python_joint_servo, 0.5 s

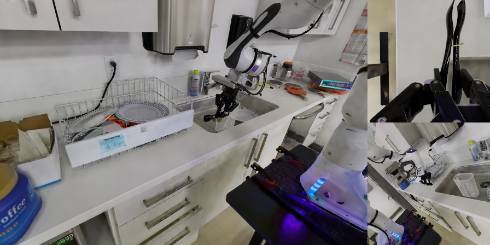R joints -4 10 2 -138 32 143 61, 487 34 118, 1 34 -94, 100 -3 0, 32. Camera -29 684 532, 67 -54 -51, -59 -80 7
arm.servo_j([-0.070, 0.170, 0.032, -2.408, 0.565, 2.491, 1.067])
arm.gripper.move(0.032)

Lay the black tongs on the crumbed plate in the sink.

arm.servo_j([-0.227, 0.192, -0.139, -2.337, 0.640, 2.504, 1.262])
arm.gripper.move(0.000)
